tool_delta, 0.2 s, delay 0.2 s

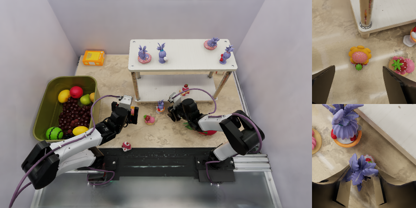R 95 913 454, -60 54 59, 70 1 71, 37. L -143 850 423, 21 47 86, 97 0 -24, 84. Camera 954, 1 87 49, 100 -1 0

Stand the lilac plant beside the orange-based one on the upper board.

R596514412489502507463 L500500500500500500501
